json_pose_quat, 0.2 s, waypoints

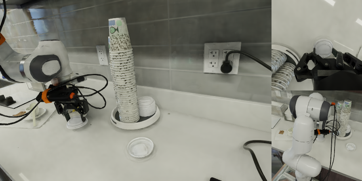R 479 123 49, 2 0 -100, -52 86 -1, 73. Camera 215 -515 423, 67 64 -39, 65 -75 -11
{"arm": {"position": [0.479, 0.123, 0.049], "rotation": [0.010, -0.268, 0.963, -0.002], "gripper": 0.073}}

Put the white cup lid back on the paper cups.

{"arm": {"position": [0.473, 0.121, 0.099], "rotation": [0.002, -0.271, 0.963, 0.001], "gripper": 0.033}}
